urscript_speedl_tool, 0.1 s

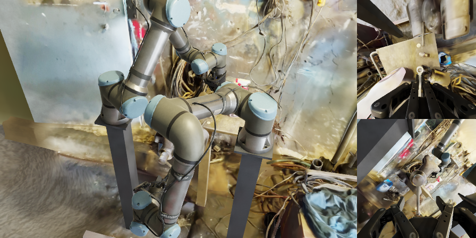R -58 1210 1007, 32 0 95, 62 -75 -21, 88. L 217 1117 1480, 4 100 6, -86 0 52, 9. Camera 1243, 0 66 76, 100 0 0

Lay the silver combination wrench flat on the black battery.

speedl(in_tool([0.000, 0.000, 0.000, 0.00, 0.00, 0.00]), a=5) # right
rq_move(0) # right
speedl(in_tool([-0.190, 0.106, -0.021, 0.08, 0.01, 1.26]), a=5) # left
rq_move(254) # left
